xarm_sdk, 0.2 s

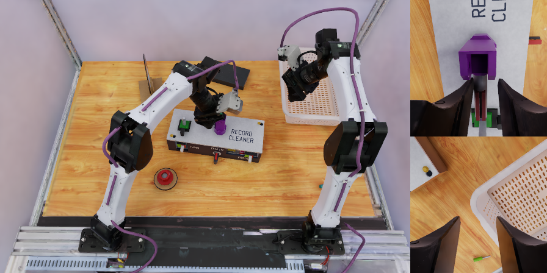R 439 -270 205, 32 39 -86, 78 -62 0, 44. L 365 2 136, -10 -48 -87, -98 18 1, 31. Camera -171 17 974, 50 1 -87, 1 -100 0
right.set_servo_cartesian([439.4, -269.7, 204.7, 179.7, -30.2, 51.7])
right.set_gripper_position(445)
left.set_servo_cartesian([365.0, 1.9, 136.5, 179.5, -29.6, -100.3])
left.set_gripper_position(307)

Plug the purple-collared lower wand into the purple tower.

right.set_servo_cartesian([439.7, -269.6, 204.8, 179.6, -30.2, 51.7])
right.set_gripper_position(454)
left.set_servo_cartesian([366.7, 22.5, 159.7, 179.9, -28.0, -99.5])
left.set_gripper_position(523)
